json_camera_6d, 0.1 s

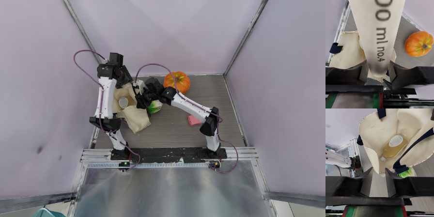R -148 -29 804, -83 14 54, 30 -71 64, 39. L -239 -161 823, -11 -9 99, 87 -48 6, 59. Camera 951, -3 -50 -87
{"right": {"position": [-0.148, -0.029, 0.804], "rotation": [-0.469, -0.691, -0.550, 0.298, -0.710, 0.638], "gripper": 0.039}, "left": {"position": [-0.239, -0.161, 0.823], "rotation": [-0.473, -0.871, -0.133, 0.874, -0.483, 0.057], "gripper": 0.059}}

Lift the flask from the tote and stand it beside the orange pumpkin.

{"right": {"position": [-0.117, -0.045, 0.777], "rotation": [-0.380, -0.726, -0.573, 0.365, -0.687, 0.628], "gripper": 0.040}, "left": {"position": [-0.209, -0.163, 0.819], "rotation": [-0.419, -0.888, -0.191, 0.906, -0.421, -0.028], "gripper": 0.049}}
